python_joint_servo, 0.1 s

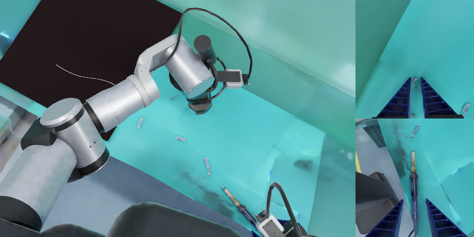R joints -9 -89 63 -134 -19 20 -68, 185 -208 47, 30 49 -82, 86 -51 0, 43. L joints -61 14 -40 -51 48 73 120, 458 17 13, 10 -23 -97, -92 -39 0, 20. Camera 147 -11 1113, 21 7 -98, 31 -95 0
right.servo_j([-0.165, -1.549, 1.093, -2.338, -0.335, 0.351, -1.183])
right.gripper.move(0.043)
left.servo_j([-1.067, 0.237, -0.702, -0.882, 0.841, 1.269, 2.094])
left.gripper.move(0.020)

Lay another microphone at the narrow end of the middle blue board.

right.gripper.move(0.044)
left.servo_j([-1.065, 0.238, -0.707, -0.876, 0.840, 1.269, 2.094])
left.gripper.move(0.018)
